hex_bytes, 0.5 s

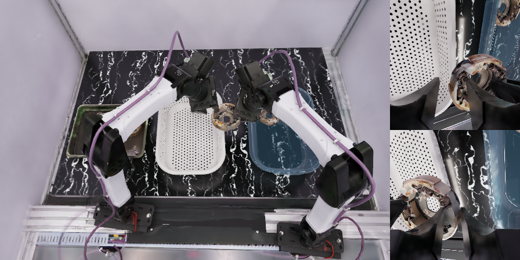R 112 782 473, -15 89 44, 93 27 -24, 24. L 18 777 502, 36 86 36, 92 -38 0, 40. Camera 973, -4 88 48, 100 4 0

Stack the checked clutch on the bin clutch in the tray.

80E7F780780F811800FFF7F080A8058088007FB872
